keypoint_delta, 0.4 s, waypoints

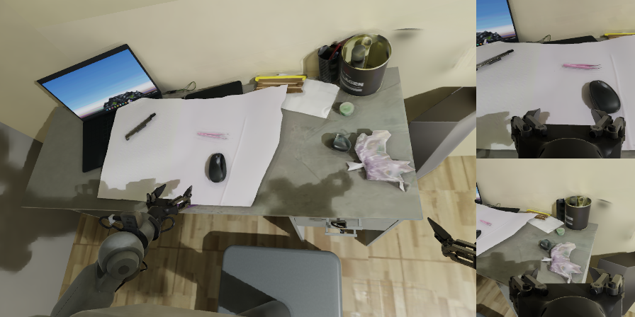R 248 616 120, -26 58 77, 95 1 32, 89. L -396 774 269, 9 62 78, 99 1 -13, 89. Camera 850, -24 89 39, 97 26 0

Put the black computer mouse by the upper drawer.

L617518559472509511470511475
